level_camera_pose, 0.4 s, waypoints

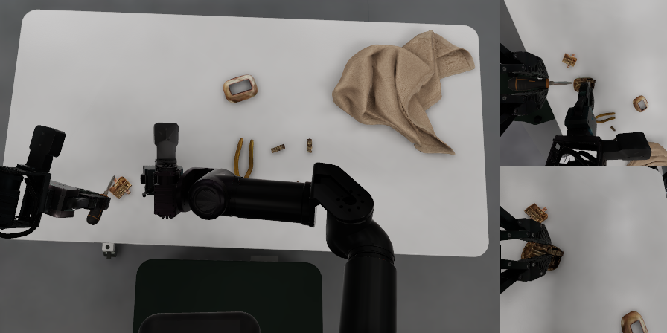R -208 1234 241, -22 91 35, 98 22 5, 18. L -304 1096 150, 37 92 11, 90 -32 -30, 18. Camera 1291, 0 98 20, 100 0 0
R448809310478591535598522505018 L424774287537592511590468470018

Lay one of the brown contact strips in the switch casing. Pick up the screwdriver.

R448812314487596525598517486019 L424774287537592511590468470000
